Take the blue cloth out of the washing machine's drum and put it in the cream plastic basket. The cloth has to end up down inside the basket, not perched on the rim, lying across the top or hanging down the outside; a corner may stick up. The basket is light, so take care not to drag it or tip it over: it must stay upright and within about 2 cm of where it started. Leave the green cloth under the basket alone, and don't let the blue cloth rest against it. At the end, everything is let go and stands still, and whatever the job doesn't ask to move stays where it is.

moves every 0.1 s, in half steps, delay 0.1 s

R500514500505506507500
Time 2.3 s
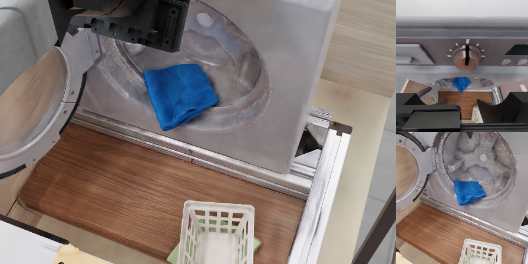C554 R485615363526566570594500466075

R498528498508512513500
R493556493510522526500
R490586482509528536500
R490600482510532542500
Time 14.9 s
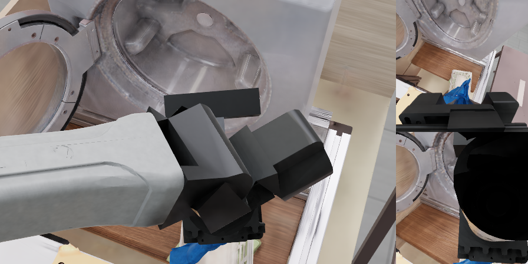C554 R507650318503584554599492507030

R503532525495462477500
R491554519491460478500
R486568510488462482500
R486558500489474490500
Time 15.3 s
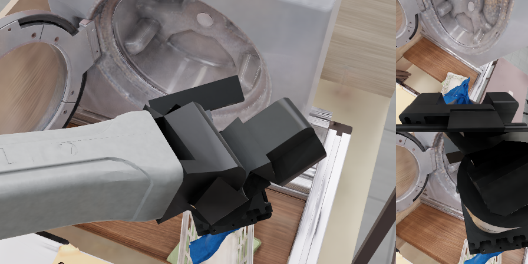C554 R510653324505582556594478524030

R485554494490484497500
R487550492492492499500
R483552492492494501500
R481550489492496503500
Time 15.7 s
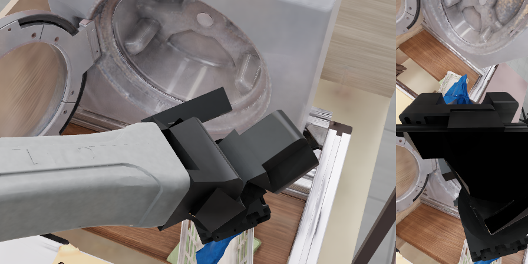C554 R511658324505583556592475529030

R481544489492496503500
R481540489493498503500
R481540491494498501500
R481542491493498503500
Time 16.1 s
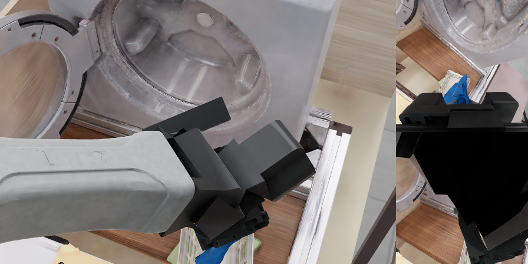C554 R511662324505583556592475530030

R479540489493498503500
R479532489493498505500
R481526489493498503500
R483522490493498503500
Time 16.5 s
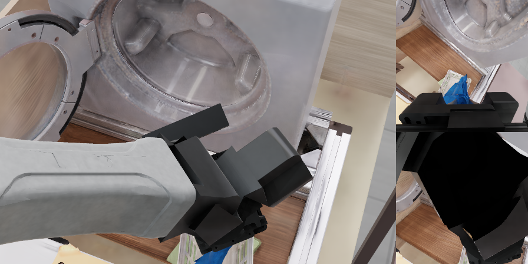C554 R510664324504583555592475530030

R483522490493498503500
R483520492493498503500
R485518492494498501500
R493510495
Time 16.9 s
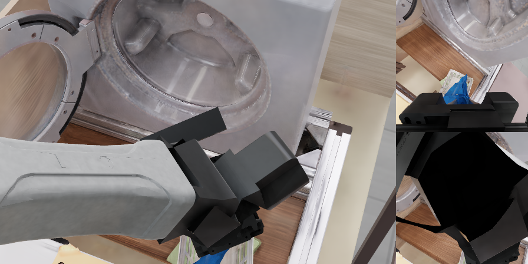C554 R509666324503584554592477531030

R496504497
hold
hold
hold
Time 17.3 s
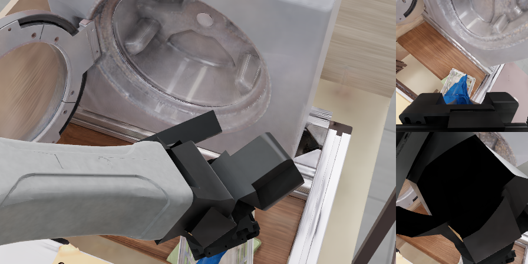C554 R508667323503585553592477532029

hold
R502514498
R505528495502498498500
R501542492
R495548491
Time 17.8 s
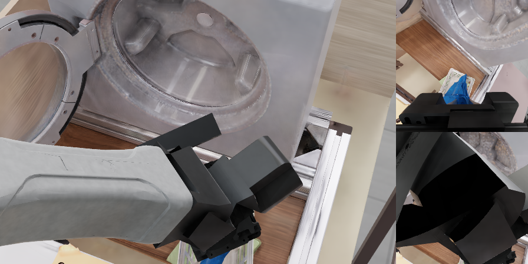C554 R509670324504584553591475533029

R497542492
R497528493
R497524493
R497522495
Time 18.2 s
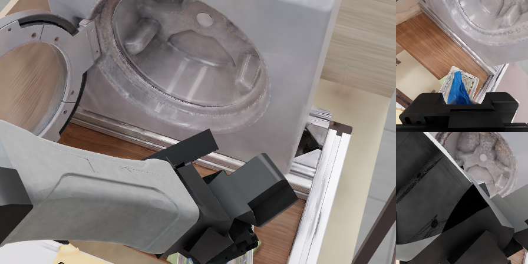C554 R509675323504585553591475534029

R497522495
R497522495
R499520496
R499522496
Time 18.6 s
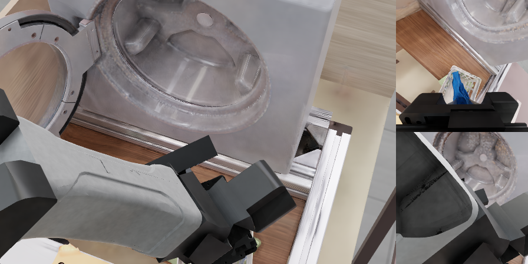C554 R509678323504585553591474534029

R497518495
R497512495
R496506497
R498504498
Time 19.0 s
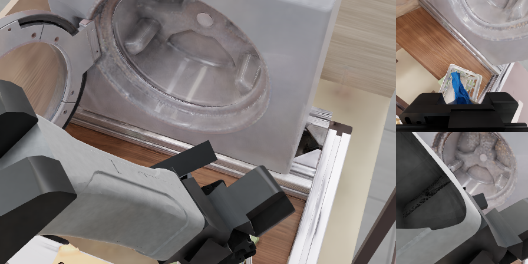C554 R509680323504585553591475534029

R498504498
R498504498
hold
hold
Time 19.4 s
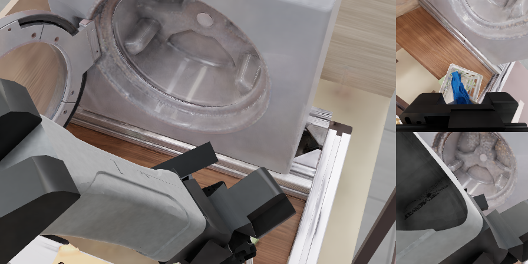C554 R509680322503585553591476533029

hold
hold
hold
hold
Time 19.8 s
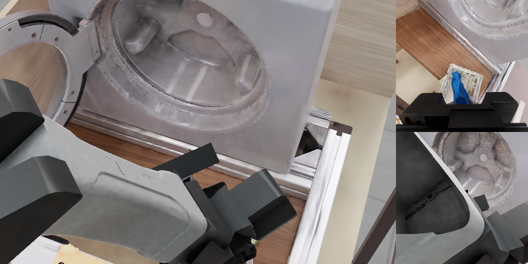C554 R509680322503585553591476533029

hold
R500500500502498500527
R500500500502498500527
R500500500500498500517
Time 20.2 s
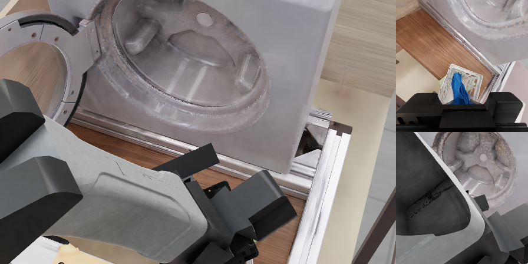C554 R509680323503584554591476533058

hold
hold
hold
hold
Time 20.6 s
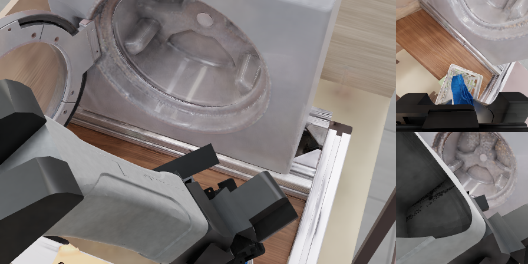C554 R509680323502584554591476533055

R500478500
R500458500
R509420505
R534384517508500485500
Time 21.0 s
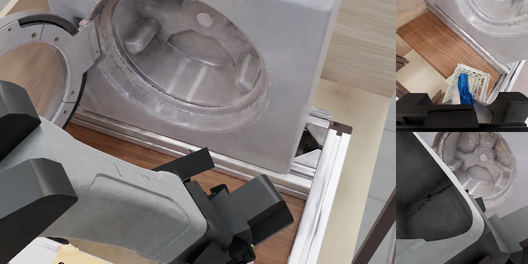C554 R503679320495586550593485534055

R543368522511500481500
R538368520509500481500
R530406516508502485500
R526442514508502485500
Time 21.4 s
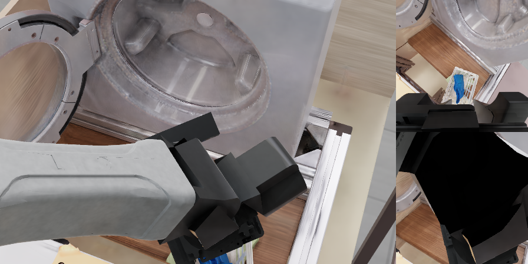C554 R507662322499585552592480534055

R517468508505502491500
R511476506503502494500
R511474506503502492500
R513474506503502492500
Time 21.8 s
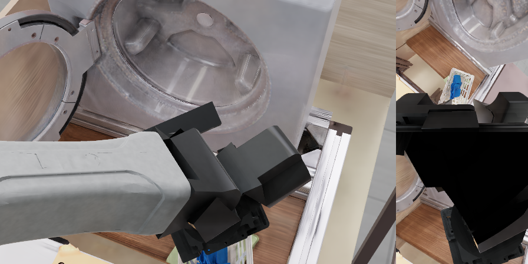C554 R507661322500585553592479534055

R513476506503502492500
R511482506
R504492501
hold
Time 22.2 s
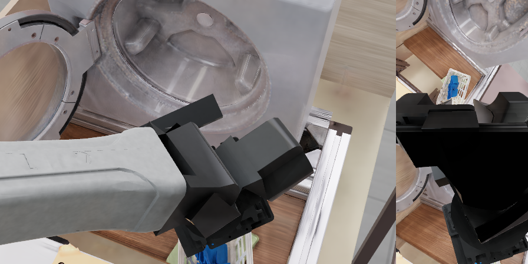C554 R509658323503584554591476533055

hold
hold
hold
hold
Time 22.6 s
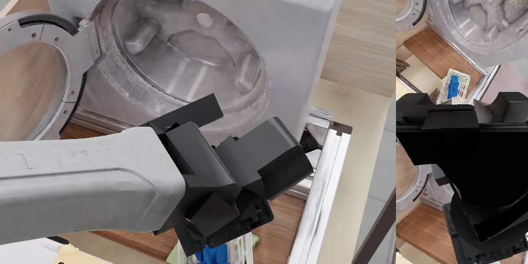C554 R509658323503584554591476533055

hold
hold
hold
hold
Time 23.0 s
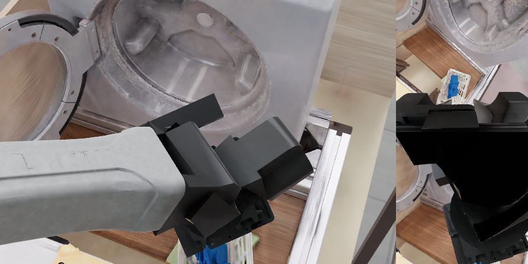C554 R509658322503584554591476533055

hold
hold
hold
hold
